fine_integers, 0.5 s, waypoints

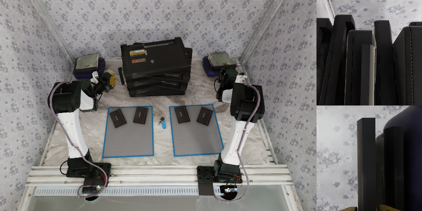R 572 -399 115, 96 -25 -16, -18 -5 -98, 11. L 504 253 91, 78 -62 -2, 3 0 100, 33. Camera -121 -32 853, 50 2 -87, 3 -100 -1
57216,-39907,11485,-12673,14892,-13558,1100,50351,25315,9125,14652,7275,6815,3253

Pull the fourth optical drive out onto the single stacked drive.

57292,-39806,11649,-13295,15685,-12843,2598,50336,25333,9083,14652,7275,6815,3256
